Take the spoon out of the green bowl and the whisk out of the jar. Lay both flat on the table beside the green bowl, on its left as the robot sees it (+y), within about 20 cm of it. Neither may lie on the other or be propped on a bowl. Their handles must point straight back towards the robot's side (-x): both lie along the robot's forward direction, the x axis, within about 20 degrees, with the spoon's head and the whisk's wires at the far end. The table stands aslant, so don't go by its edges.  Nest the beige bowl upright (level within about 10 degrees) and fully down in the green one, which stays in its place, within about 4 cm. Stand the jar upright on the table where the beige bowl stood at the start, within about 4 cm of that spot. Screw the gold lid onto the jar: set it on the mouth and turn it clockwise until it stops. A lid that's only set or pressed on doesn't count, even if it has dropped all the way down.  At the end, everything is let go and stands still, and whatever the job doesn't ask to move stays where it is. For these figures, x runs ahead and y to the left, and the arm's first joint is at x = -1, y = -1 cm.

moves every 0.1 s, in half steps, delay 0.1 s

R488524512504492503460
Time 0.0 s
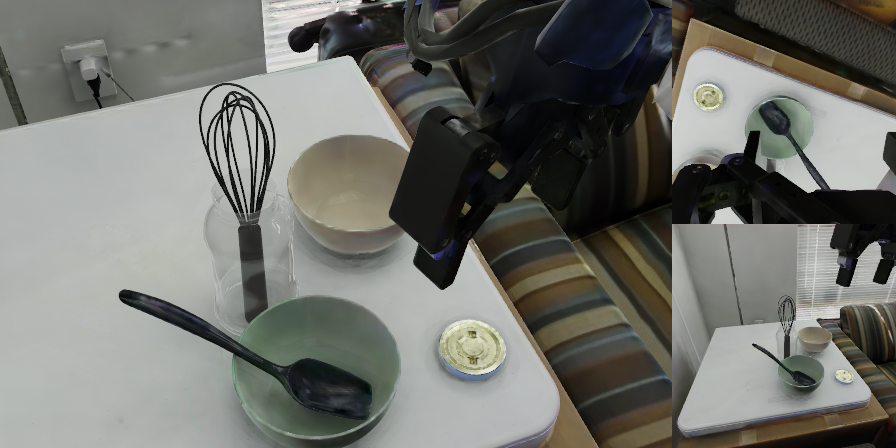C547 R519581322488599499425490434088e635478290

R475550524505484505460
R466568533507482507460
R475542524503488505460
R480534521505488505462
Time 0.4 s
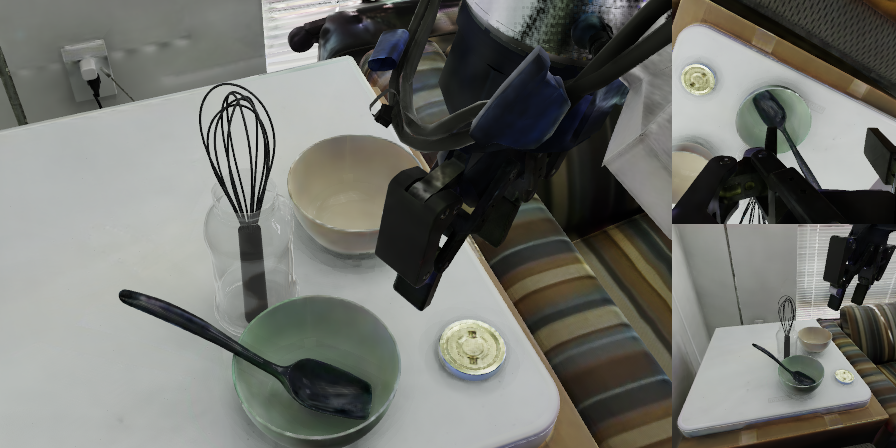C547 R514591327485599501433490427061e628478294

R475540524507484505472
R468562533507482505481
R477546526504488503490
R478536522503488505500
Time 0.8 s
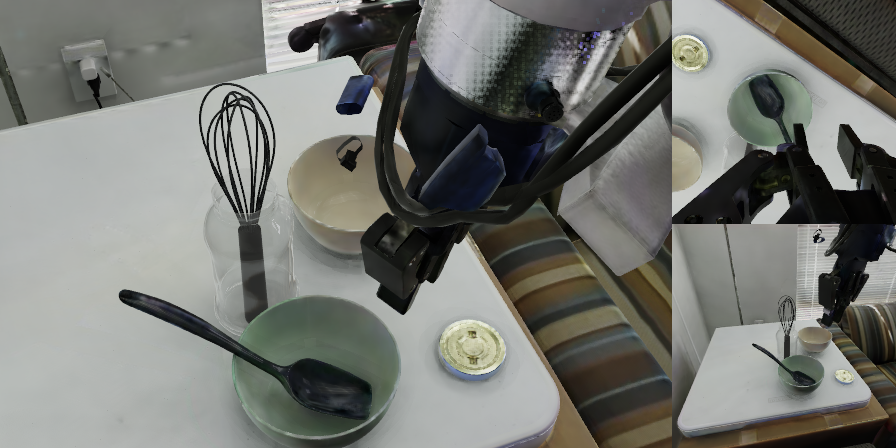C547 R509601332481598503441491419029e620479300

R476540522507484505500
R468562531507482507500
R475546526503488505500
R475536524503488505500
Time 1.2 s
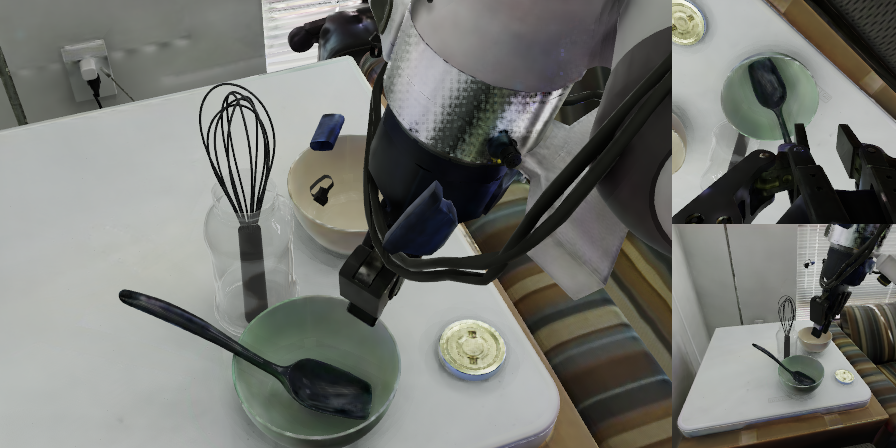C547 R505611336477597504451492413028e611482306

R474538522507484505500
R469560529507482507500
R477546524503488505500
R475536524505488505500
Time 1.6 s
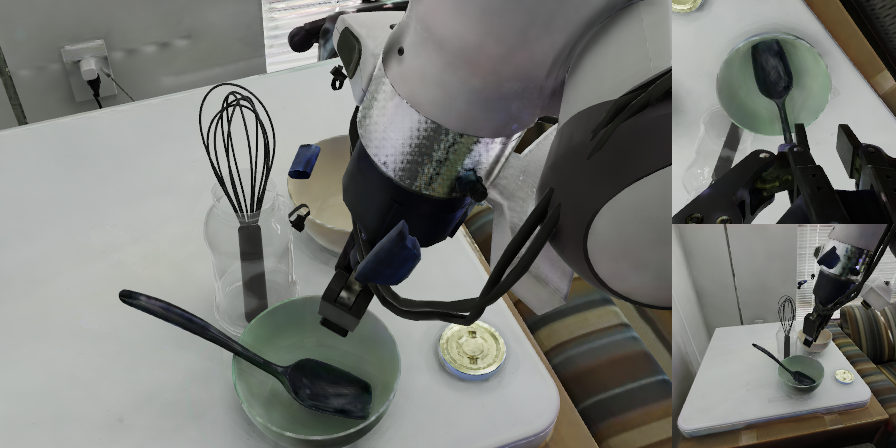C547 R500621341473596505461494408028e602487313

R473538524507484505500
R471560527507484505500
R475548524503488505500
R478528519503490505500
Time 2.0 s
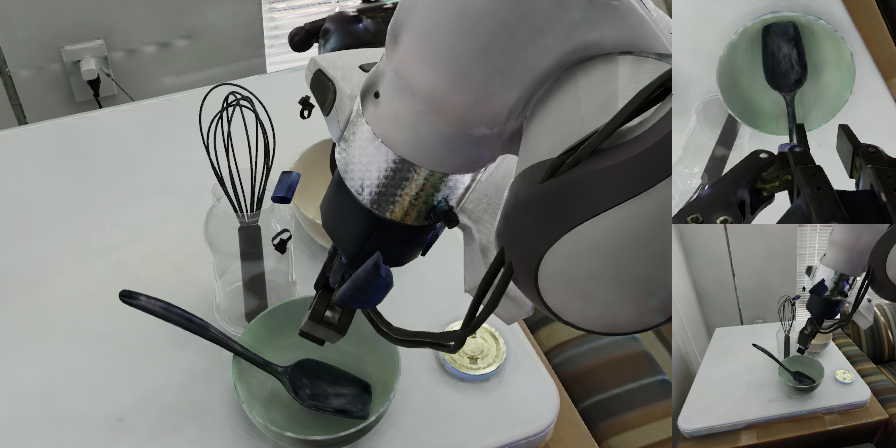C547 R495630346470595506471496404028e595493320

R483520515504490503500
R485528516504492503500
R485526516504492503500
R488516510504494503500
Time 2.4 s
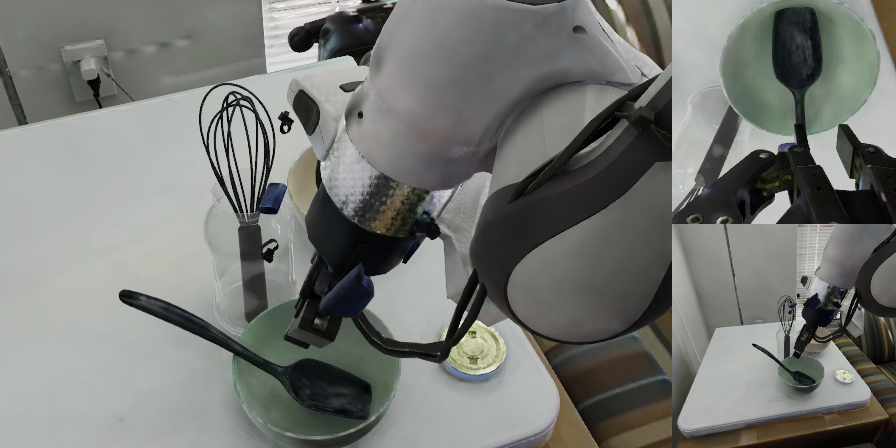C547 R492636349467594506478498403028e590497324

R490512508502496502500
R491512506
R490512508502496502500
R491510506502494502500
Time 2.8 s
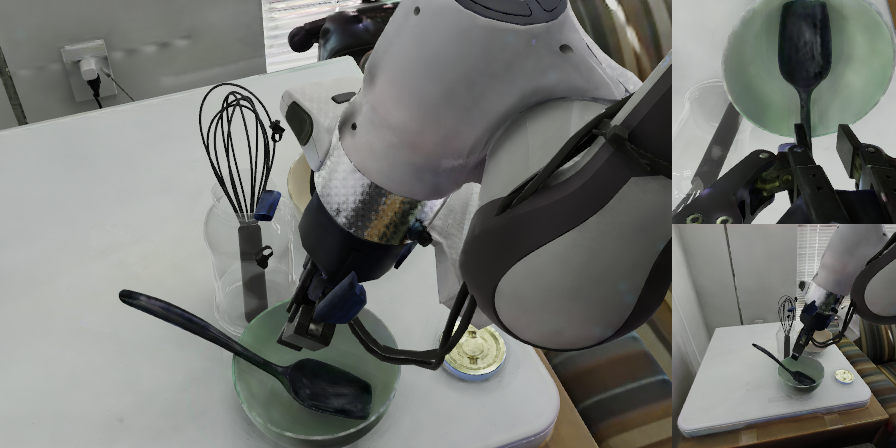C547 R490639350466594506481499402028e588500326

R494512509
R495508505
R496502501
hold
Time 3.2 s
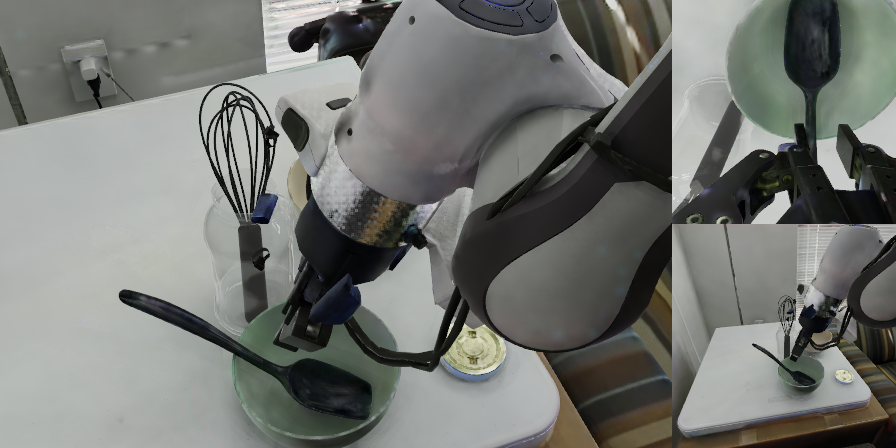C547 R489641352465594505482499402028e587502328

hold
hold
R489526502502498500500
R481550503
R477560504
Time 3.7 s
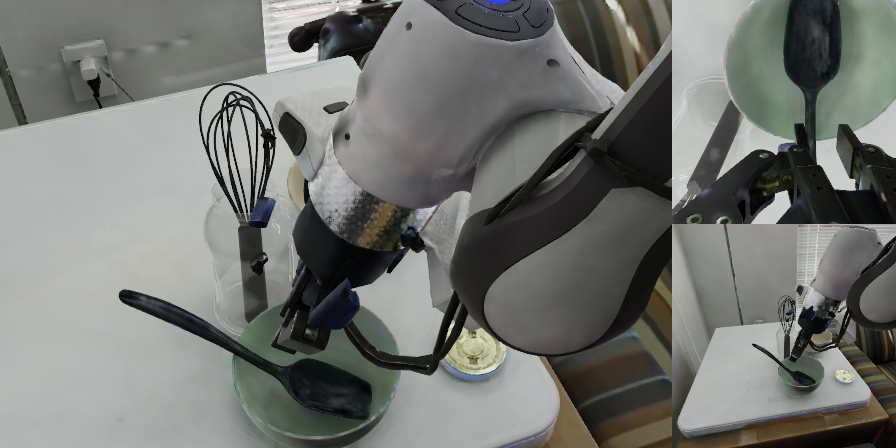C547 R488643352466594506483500401028e586503328

R485534503
R491516506
R491518503500498500500
R490530500
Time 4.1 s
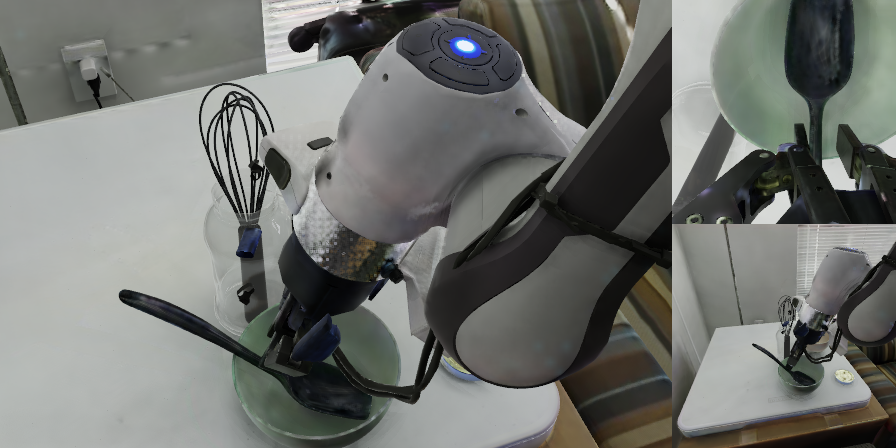C547 R485651352465594506484500401028e580510329

R489526502
R491516503
R494512501
R494516501
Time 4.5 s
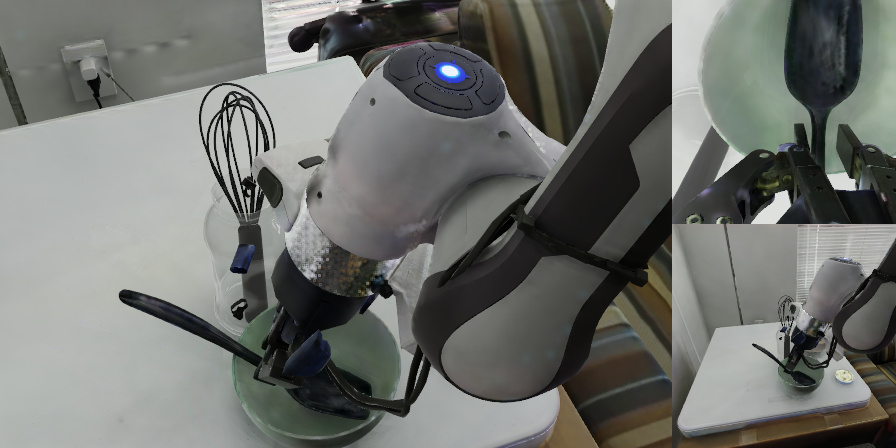C547 R484655352465594505484500401028e578514330

R493516503
R491516503
R496510501
R498504500502498500472
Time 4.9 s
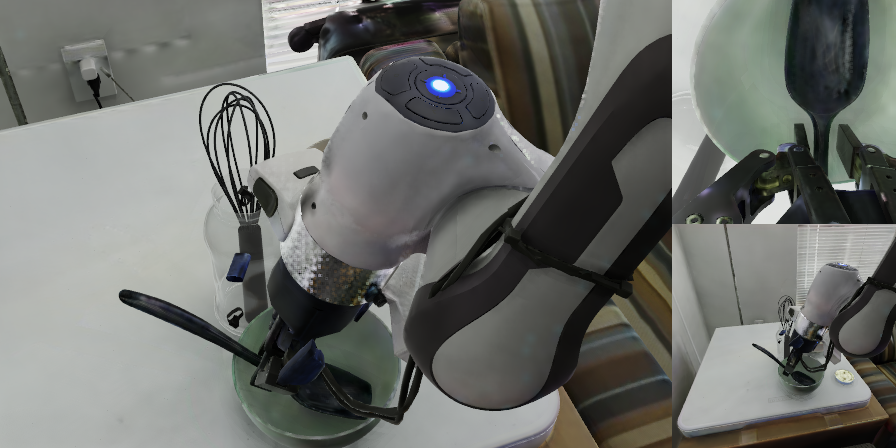C547 R483658352465594505484500401028e576516331

R500500502500500500472
R500500502500500500475
R500500500500500500485
R500500498500500500488
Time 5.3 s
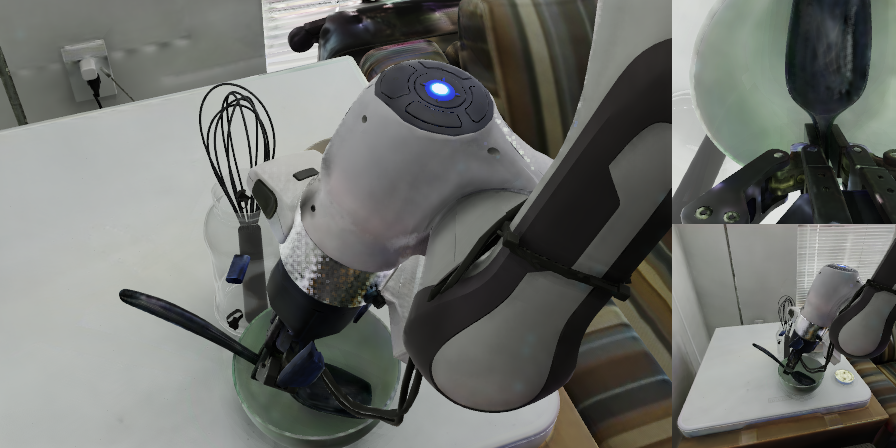C547 R483658353465593505485500401013e576516331

R500500500500500500488
R500500500500500500488
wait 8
R501452496499498494490
R504404490498494486490
R490390478498486475490
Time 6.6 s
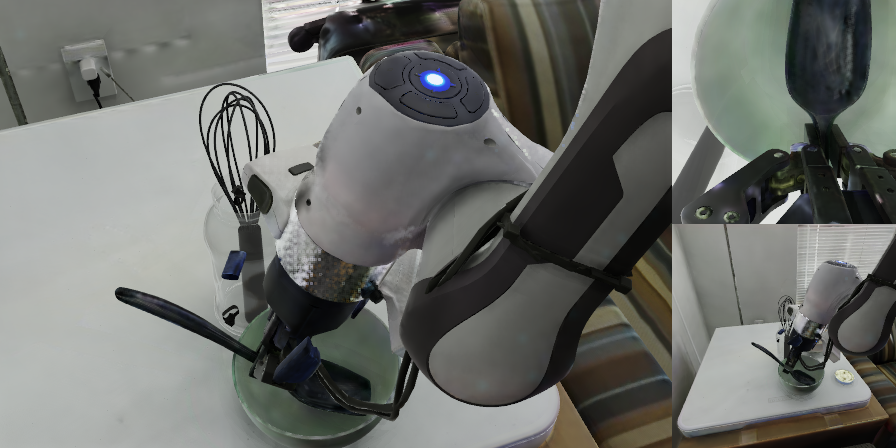C547 R482653352467594505486500401013e577514330

R477418470497480469490
R450472463498478475490
R439492465501478480490
R448502471502480486490
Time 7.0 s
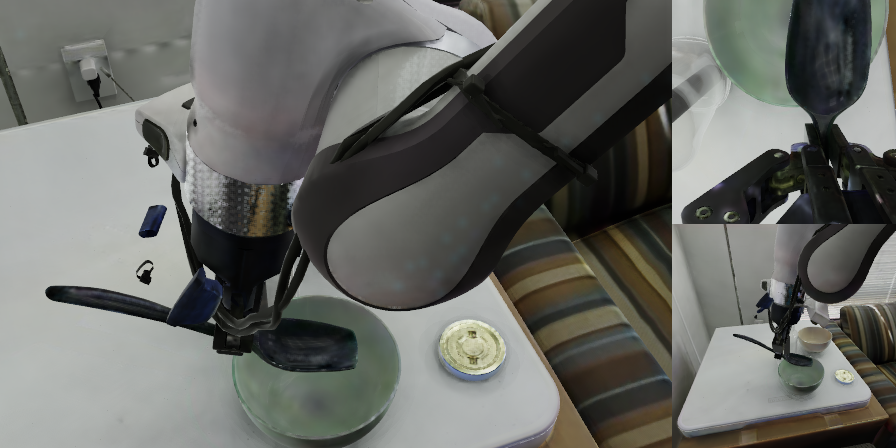C547 R476638345485599501502501400013e581507326

R448498471500480486490
R446492472501478484490
R446492470503482484490
R443494468502482486490
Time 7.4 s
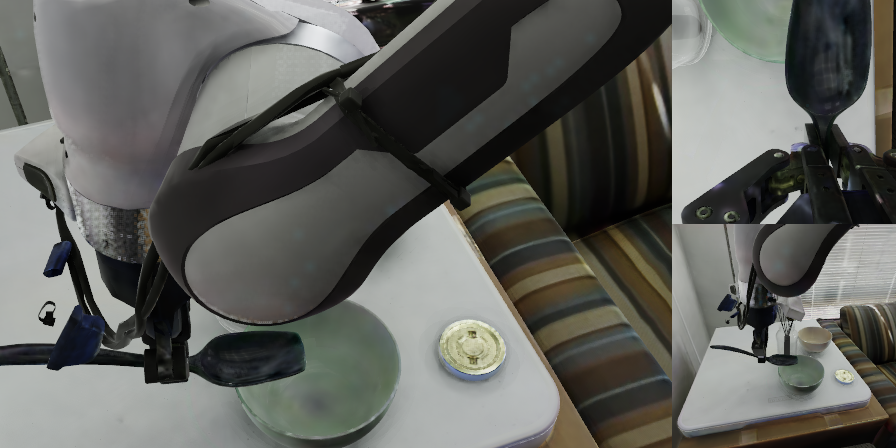C547 R466637338496600500518501402013e573516324

R444496470503478484490
R447496477503480484490
R468498486499444492490
R492500501496406497490
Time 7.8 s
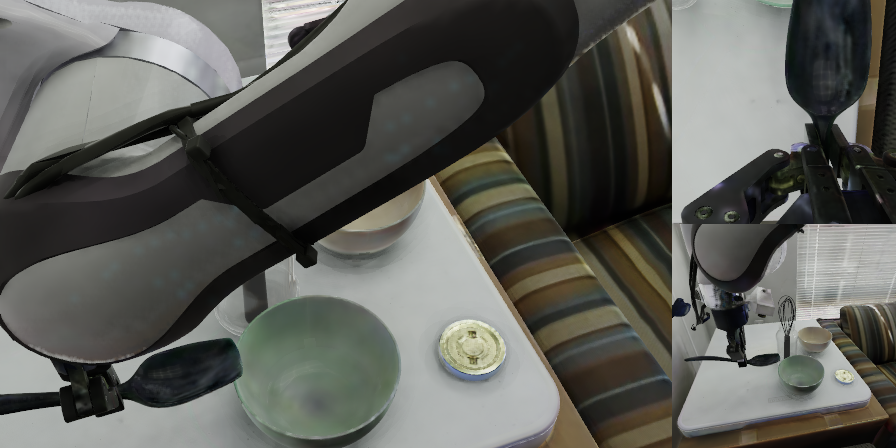C547 R455636331505600502539500408013e565528320

R504498511494396499490
R501498506494394499490
R499502496494396497490
R500504500494396497490
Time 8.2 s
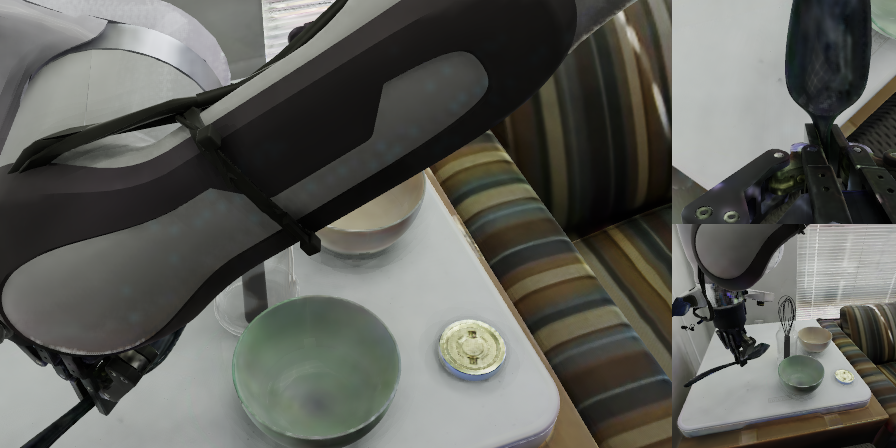C547 R455635331505600502593496463013e565530323

R499500504494396499490
R499498504494396499490
R492520509502426502490
R483542513506458509490
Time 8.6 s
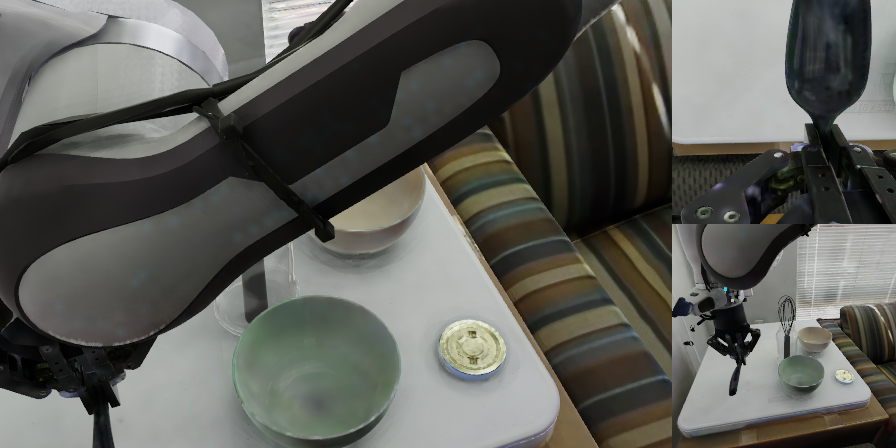C547 R455636332505600502592495538013e566532327

R480556513508466514490
R481552515508466512490
R481544517510466512490
R479546515510466514490
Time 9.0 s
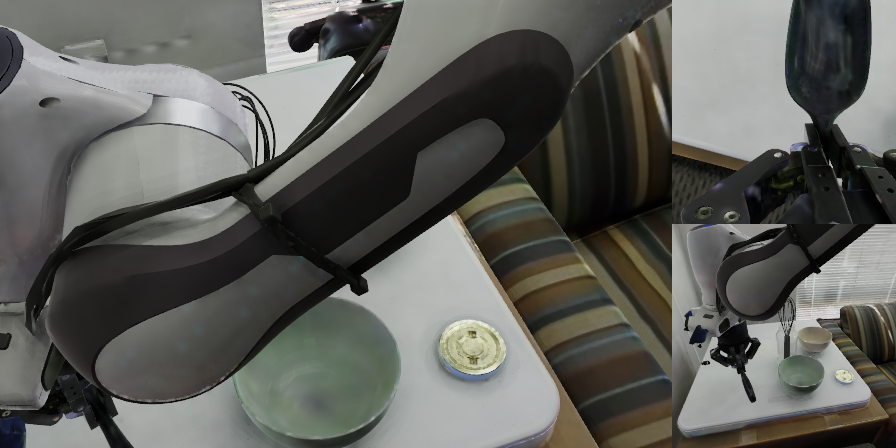C547 R451646335495600508578499562013e565536329

R481550515508466514490
R481550517508466512490
R481548515506470511490
R482546509506476509490
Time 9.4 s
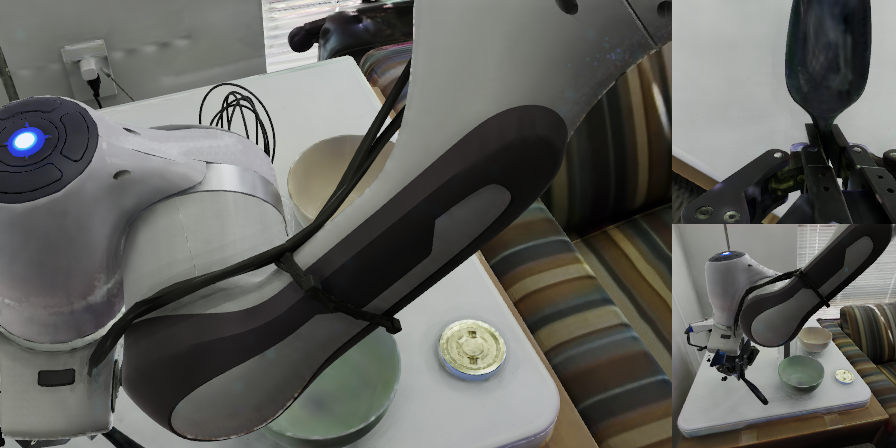C547 R448656338484598511560501580013e565541331

R486538510505480507490
R491528506503490505490
R496522501
R498520502
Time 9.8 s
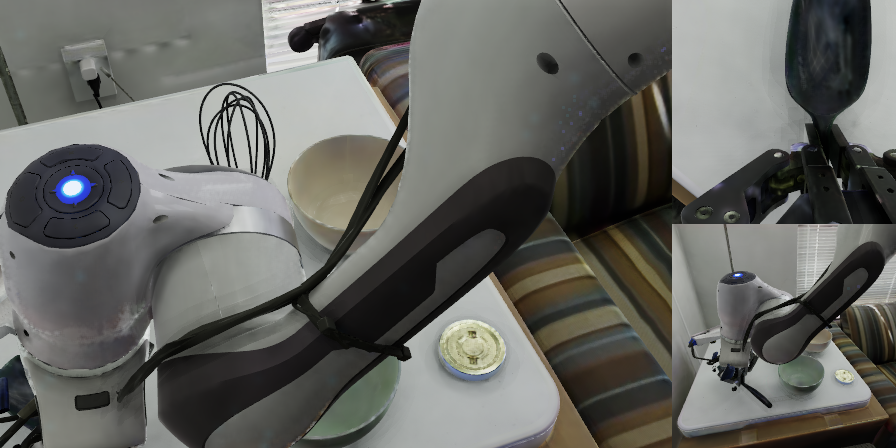C547 R446664339479597511550501587013e564546332

R496518501
R496516501
R496514501
R496514501
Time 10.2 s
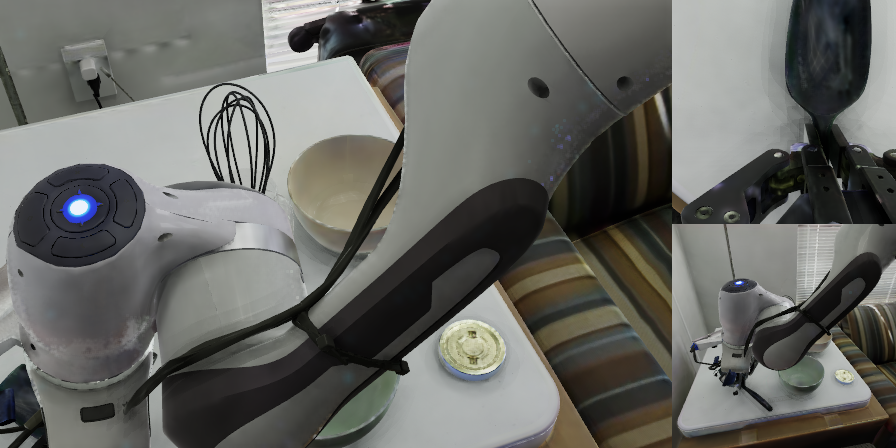C547 R446667339479597511550501587013e563549331

R498516502
R498510502
R498504502
hold
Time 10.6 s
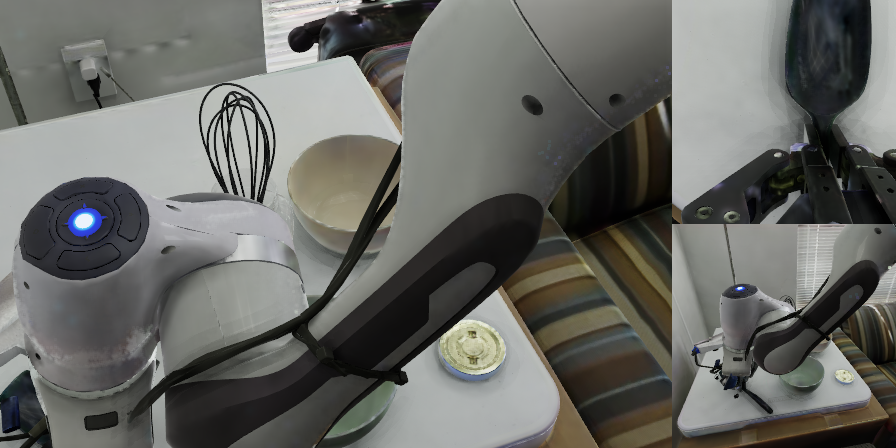C547 R446669339479597511550501587013e563551331

hold
hold
R498500502500500500521
R498500500500500500521
R500502500500500500520
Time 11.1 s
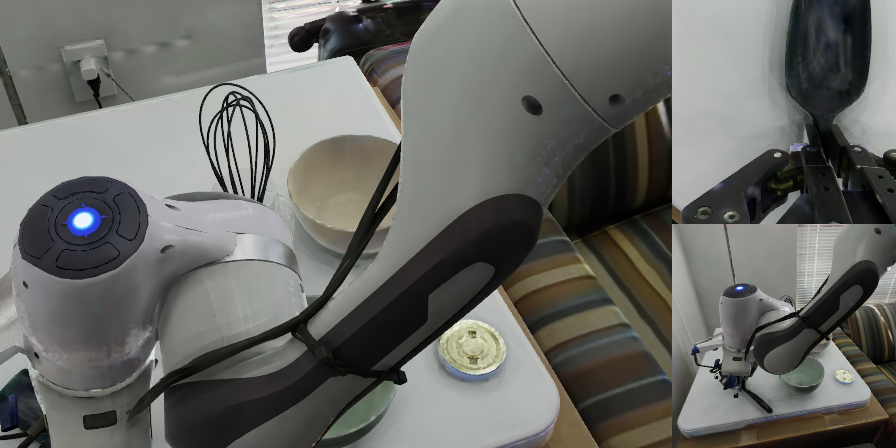C547 R446669339479597511550501587017e563551331

R500502498500498500512
hold
hold
hold
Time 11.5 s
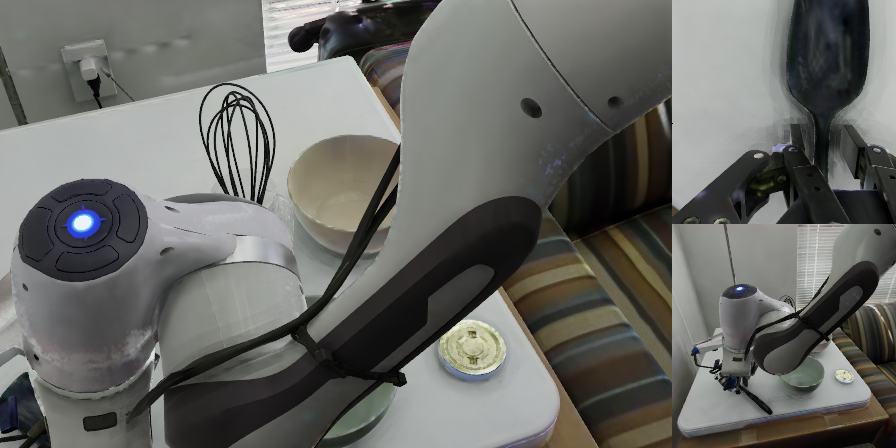C547 R445669339478597511549501587034e563550331

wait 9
R511454498504502501540
R523406496506504503540
R533386506517514509540
R537406519526520513540
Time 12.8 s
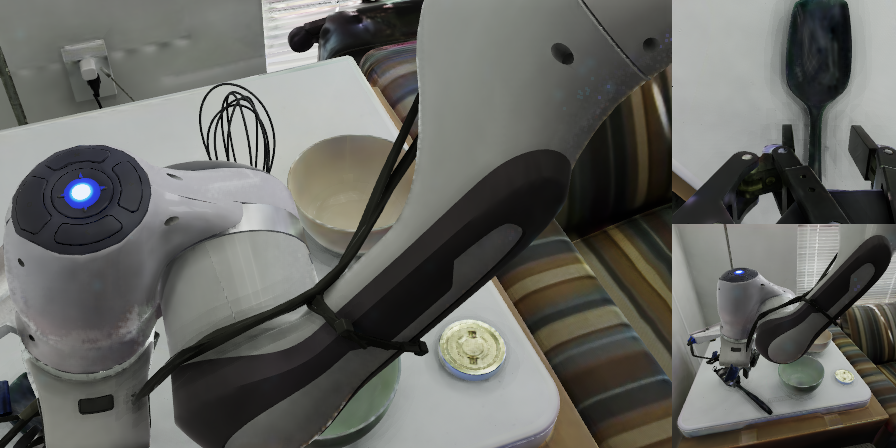C547 R447657339477596515552499586049e565540330

R531434518529520517534
R526432517529520517525
R526422523529522517516
R526424523529522517508
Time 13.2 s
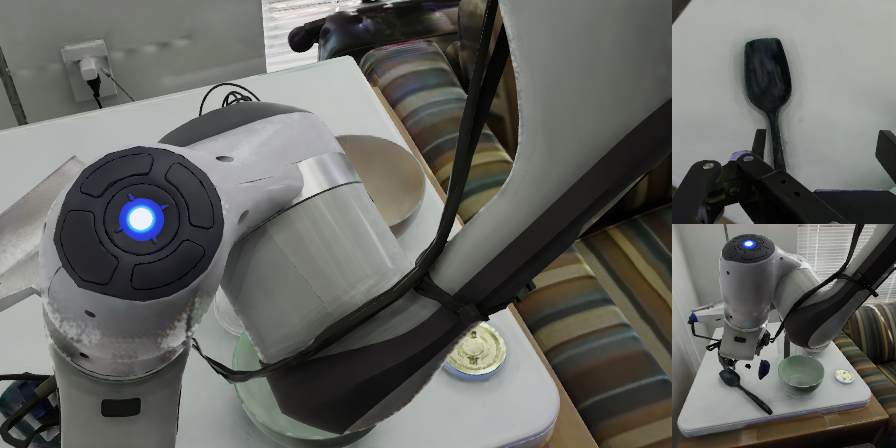C547 R453640343470587538564490576084e569520321

R527432521530520515500
R526434523529522517500
R528440523529522517500
R526446523529520517500
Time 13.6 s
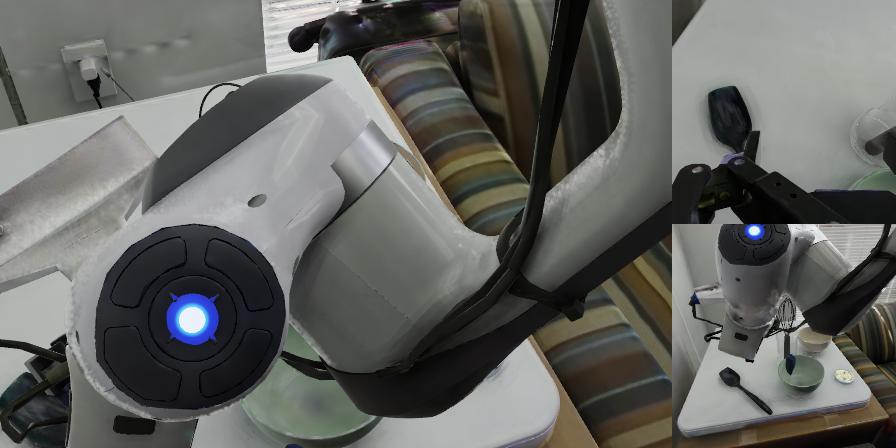C547 R458626348468573560577484562088e573510311

R527456521529520517500
R527460521529522517500
R529468519529522517500
R527472519529520517500
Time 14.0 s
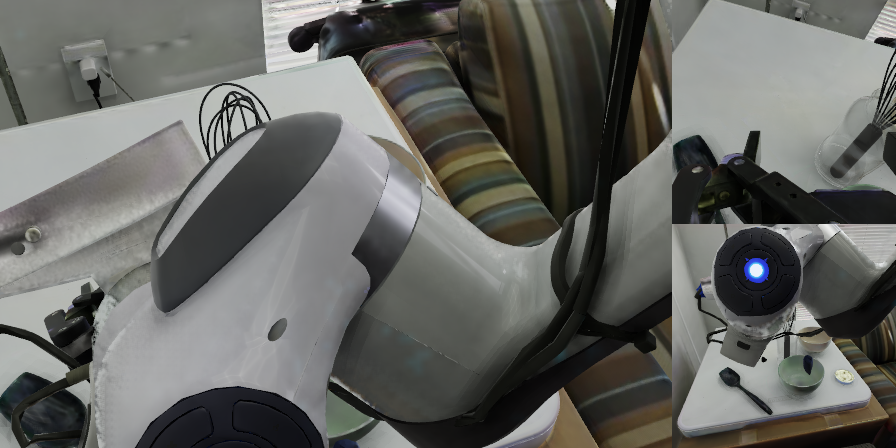C547 R464618352471555578587482545088e574507303

R527482521529520517500
R527490521529520517500
R525496519529520517500
R523496518531520520500
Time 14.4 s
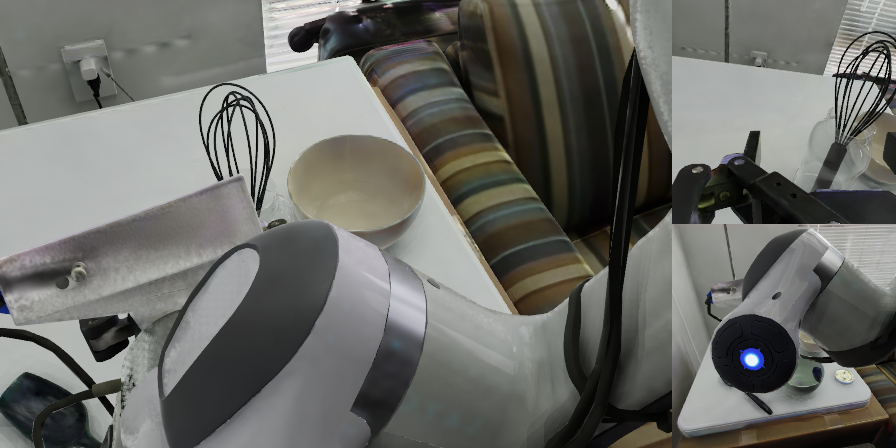C547 R471615356478534591595485528088e572510298

R521496518527520517500
R518498513522516514500
R514494511516512511500
R507492507511506506500
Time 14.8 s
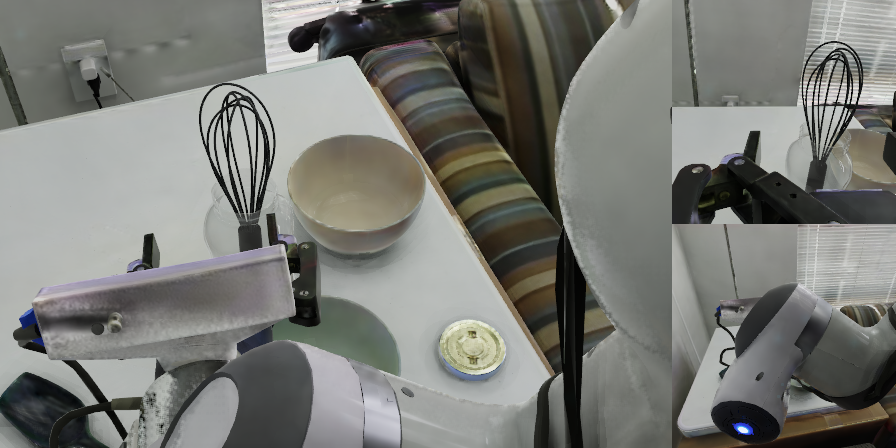C547 R476615359487515598599492514088e567518293

R505496505509506506500
R509496506511508508500
R511496508515510509500
R509498506515510509500
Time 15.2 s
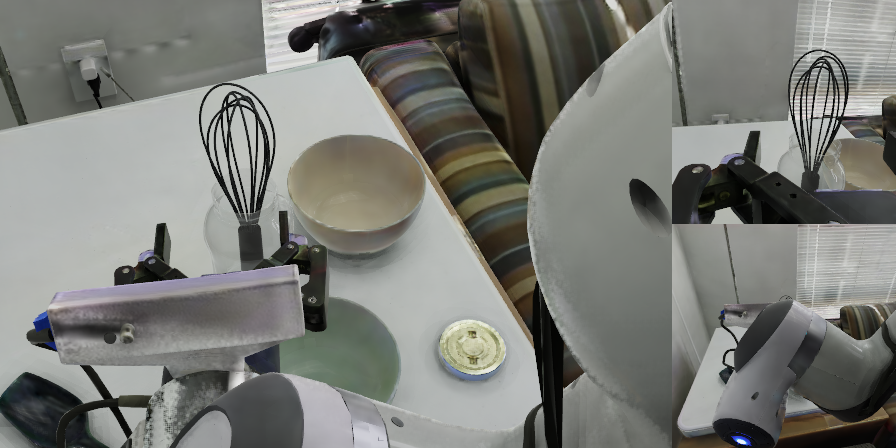C547 R478615361492507599599495509088e565521292

R507496505511510508500
R504496503505506505500
R500494502
R500492500
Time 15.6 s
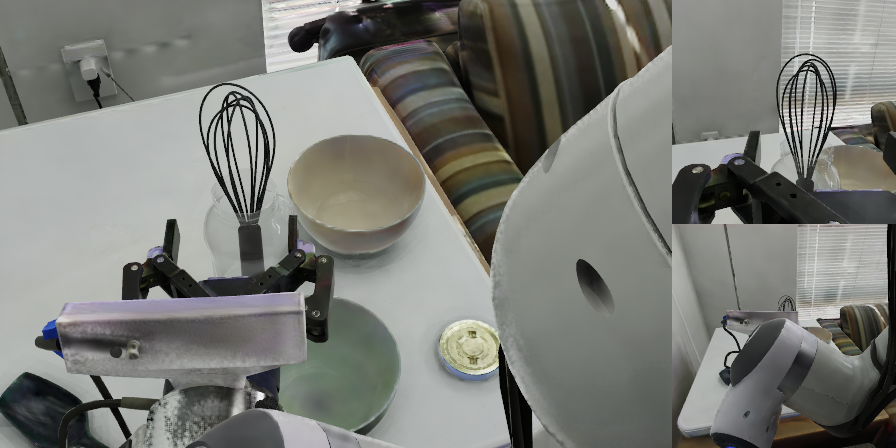C547 R479615362497501600600498503088e563526290

R500494500
R498494500
R500496500
hold
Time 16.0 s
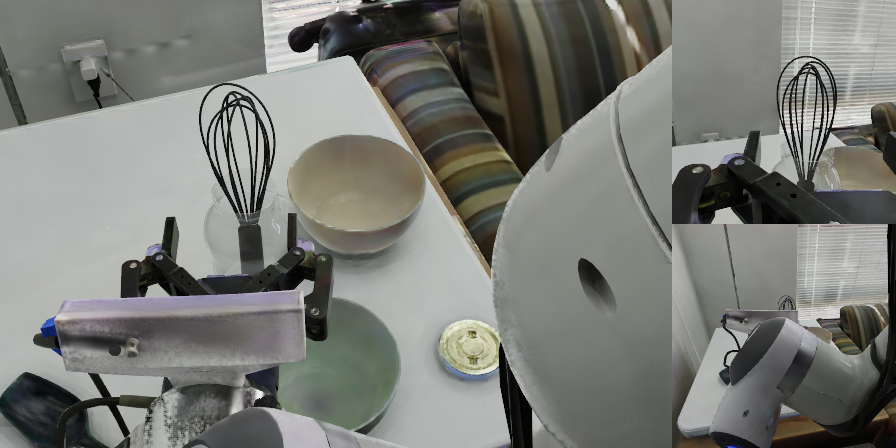C547 R479615362497501600600498503088e563526290

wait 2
R499498530
R497498560
R494502558
R493502552
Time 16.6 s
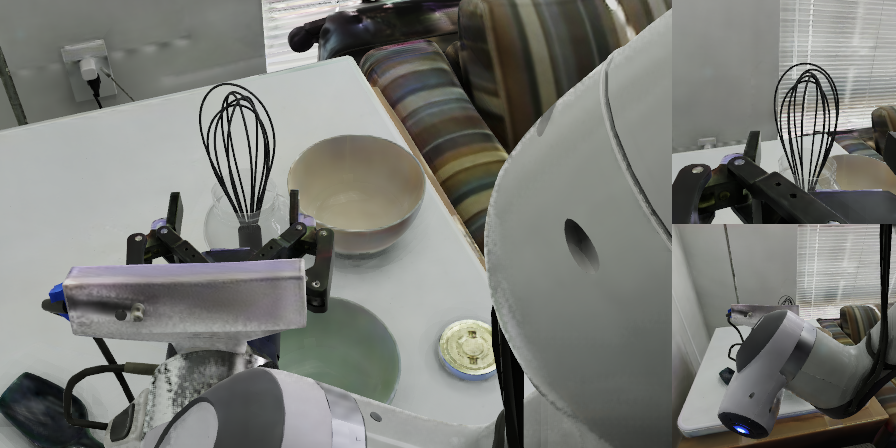C547 R480614369497501600600499503088e562526292

R493500541
R493502550
R494504533
R494502521
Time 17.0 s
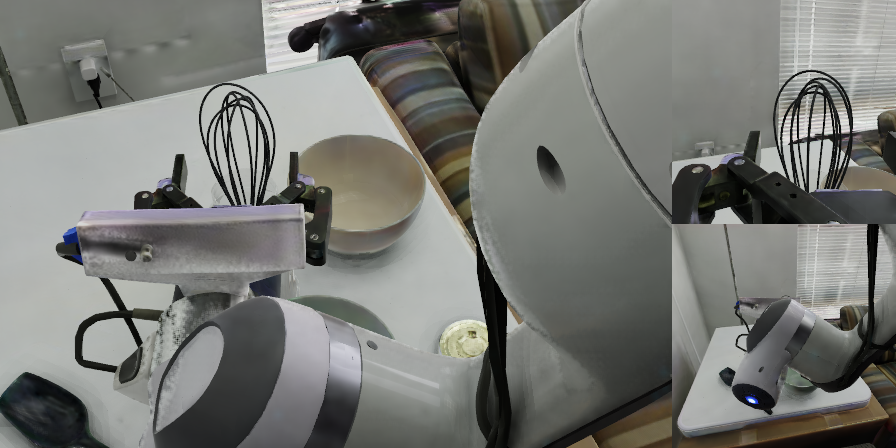C547 R479614379497501600600499503088e562526297

R495500517
R496500526
R496502526
R495502515
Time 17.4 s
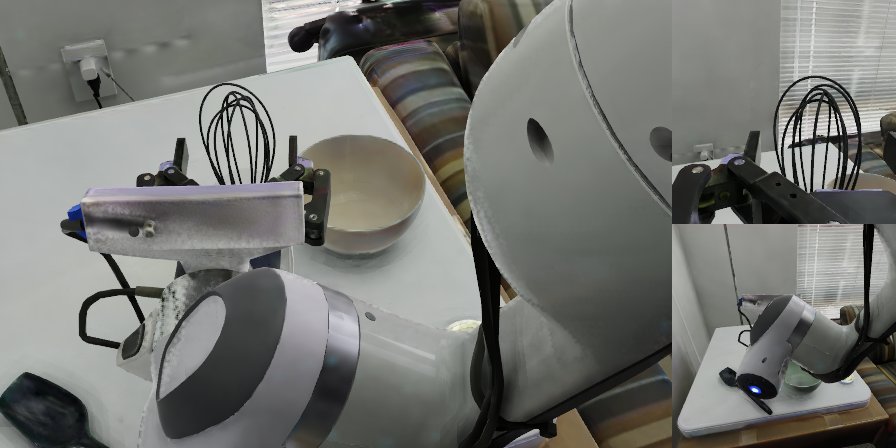C547 R479614383497501600600499503088e562527298

R496504513
R495504515500498502500
R495502517
R495502515
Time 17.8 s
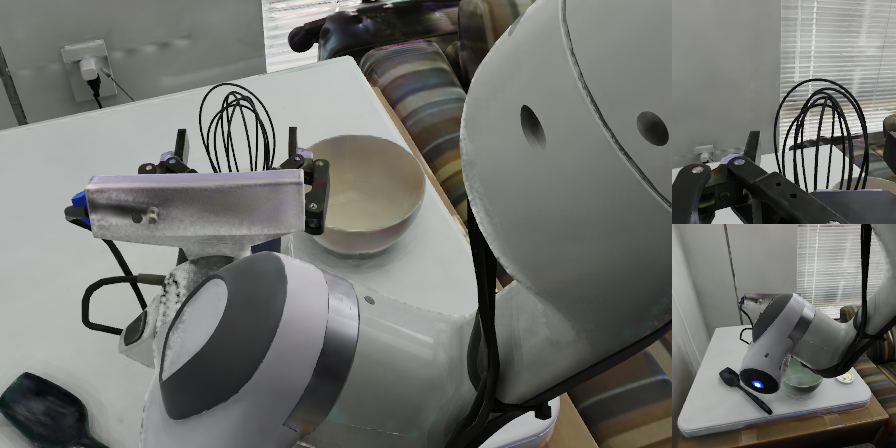C547 R479614386497501600600500503088e562527299

R497502508500500500460
R498502502500500498460
R496502499500500498460
R498502500500500500460
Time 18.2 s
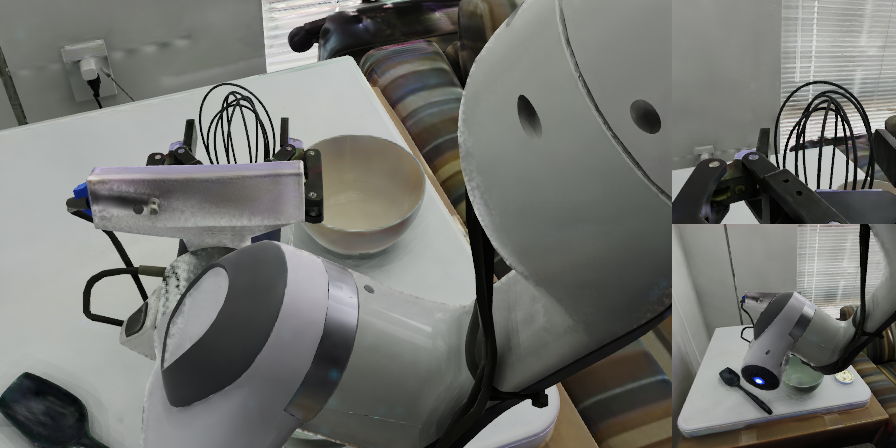C547 R478614387497501600600499503070e562527300

R498502502500500500460
R498502502500500500460
R498502502500500500460
R500502500500500500460
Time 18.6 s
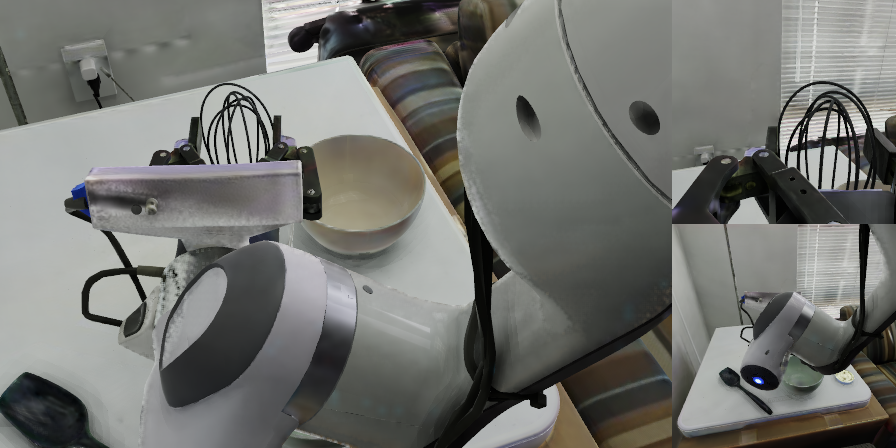C547 R478614387497501600600499503065e562527300

hold
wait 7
R501454508
R499408516
R498370522
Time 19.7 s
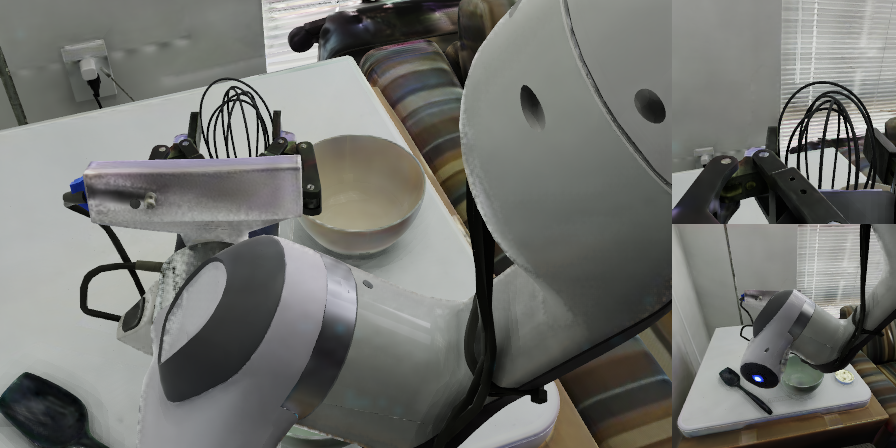C547 R478609388497501600600500503065e563525300

R500376520
R503390519
R501390518
R494392513496496497490
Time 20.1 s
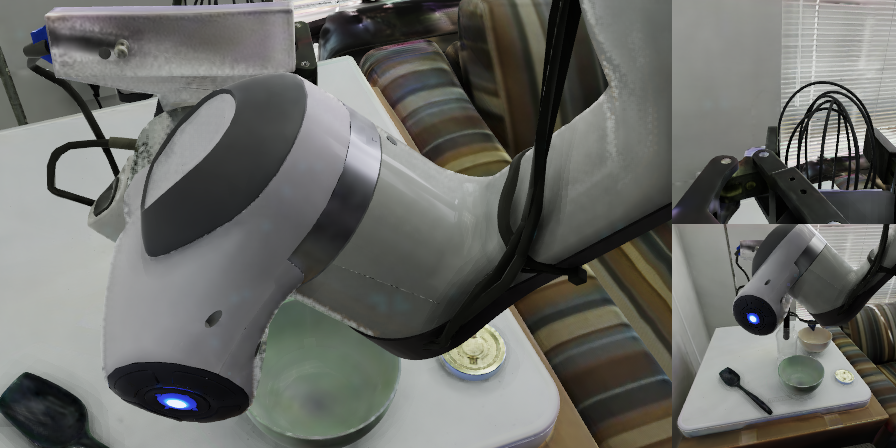C547 R478584392497501600600500503065e571511302

R491400506490494496490
R479454482481488491490
R468504464474484487490
R461532455470482487490
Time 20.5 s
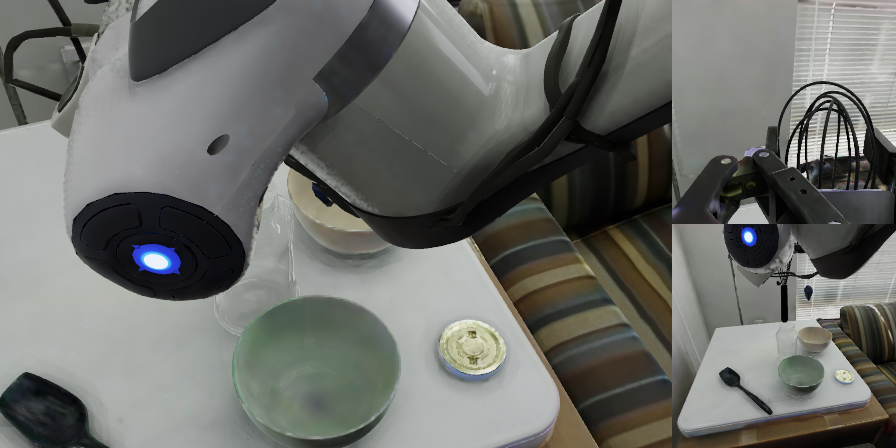C547 R473570391490512599599496511065e580501303

R462524461470482487490
R462516463468482486490
R466520462470482485490
R466532462470482485490
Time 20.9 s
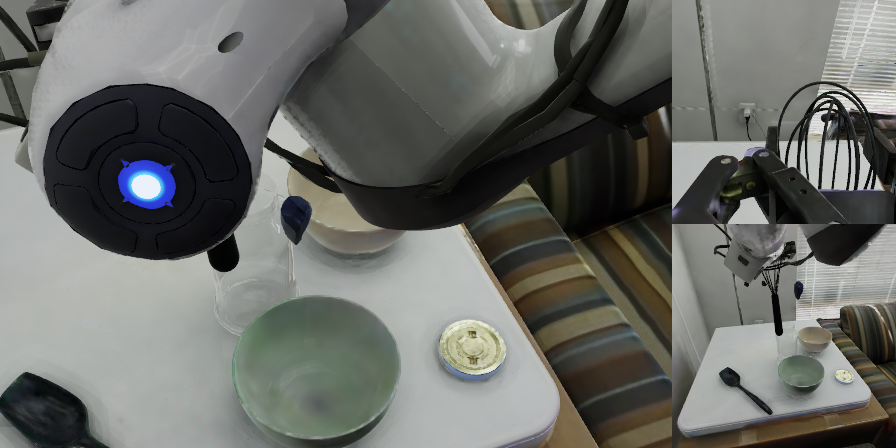C547 R465577382479535591596490526065e582499305

R466538464470482487490
R467542470470484487490
R466548472470482487490
R470556472470482487490
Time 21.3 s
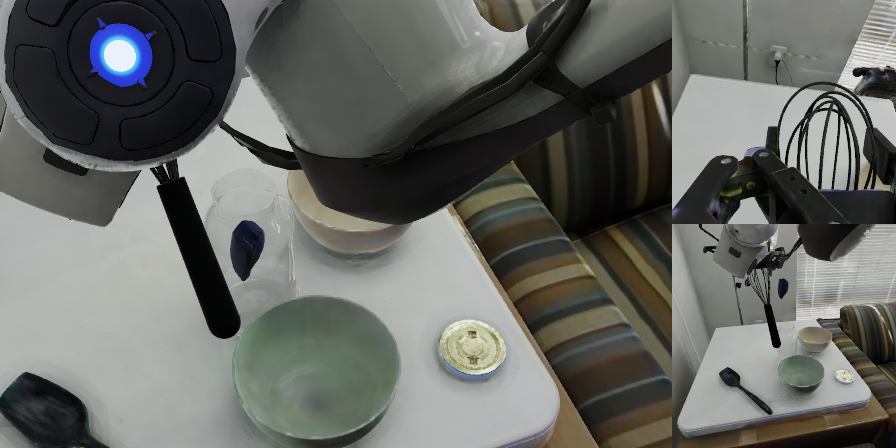C547 R458587373472557577590488541065e582500308

R475558479472484487490
R486538489483490491490
R486540489483490493490
R486550485479486490490
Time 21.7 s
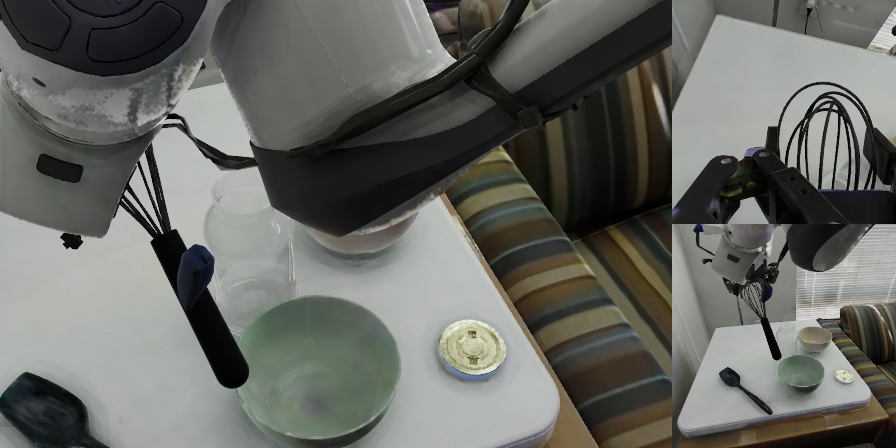C547 R454599369470572563585490552065e579504314

R485554491479486490490
R483554493481488493490
R484556485479486490490
R486552487481488491490
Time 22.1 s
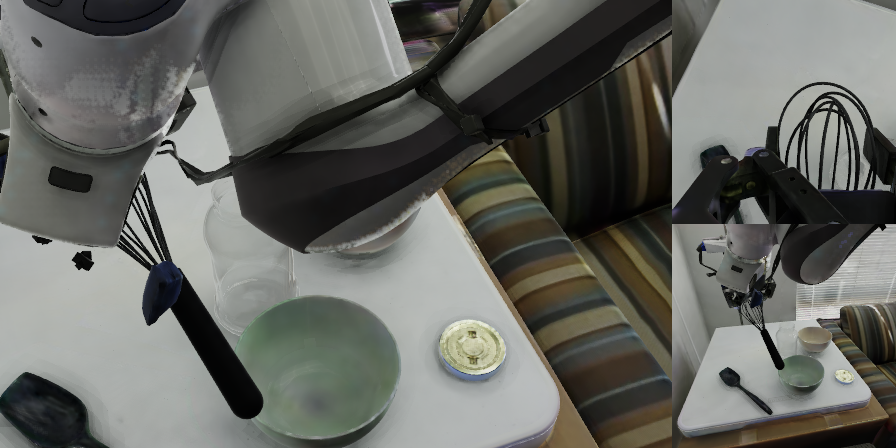C547 R452611366470582548579493561065e576509319

R485552493481488493490
R484558487477486490490
R486554487479486490490
R485554493481488491490
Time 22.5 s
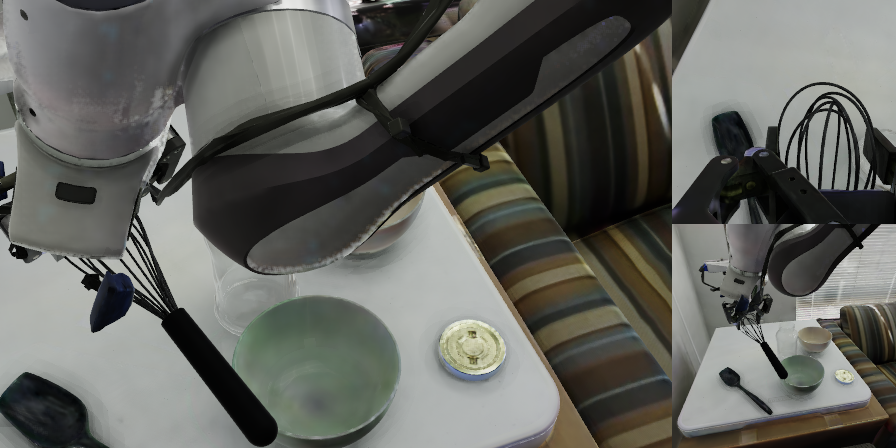C547 R449624363472590532573498569065e573518327

R486556485481488491490
R484560485479486490490
R485562493485488493490
R489562496489492494490
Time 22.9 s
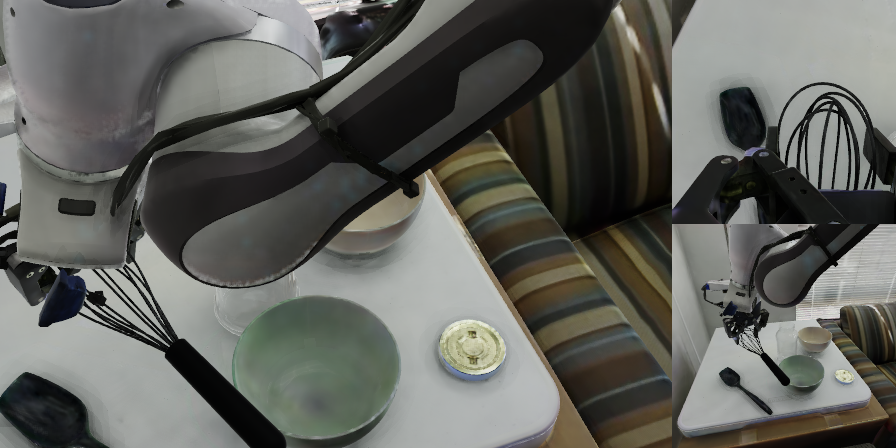C547 R447637361476596517567504574065e570529333

R491566492491492494490
R493542495492494497490
R496540501
R498544500
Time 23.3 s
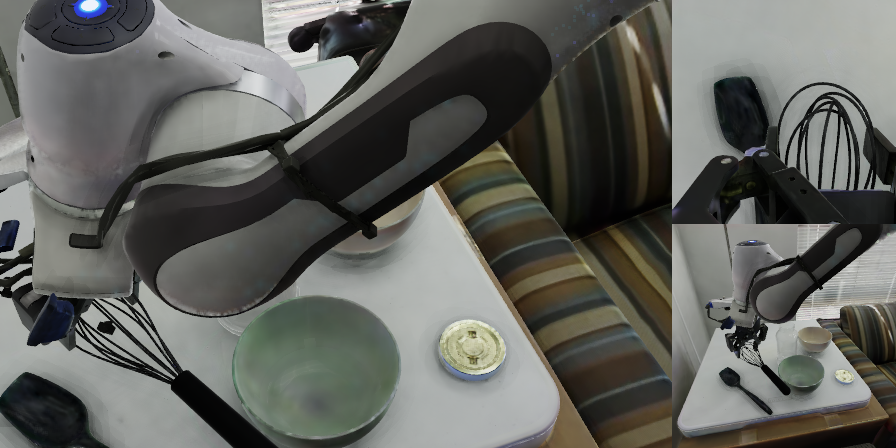C547 R446650360478597510564507576065e567541335

R496556497
R493546503
R495520503
R497512504
